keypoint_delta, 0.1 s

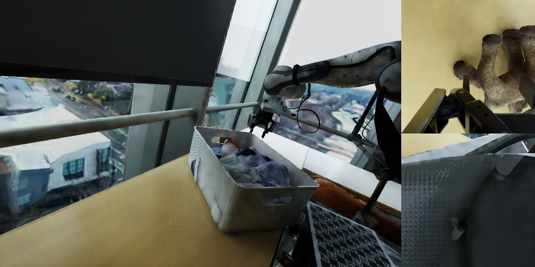R 372 284 931, -1 100 1, -100 -1 2, 63. Camera 408, 9 35 93, 97 -25 0

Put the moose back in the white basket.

R505552500495500502504501502
